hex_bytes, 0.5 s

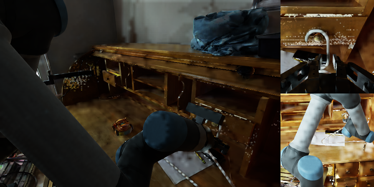R 217 340 380, 65 56 51, 61 0 -79, 28. Camera 504, -2 39 92, 100 6 0

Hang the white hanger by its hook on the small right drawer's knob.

7FF8024C3800800800341
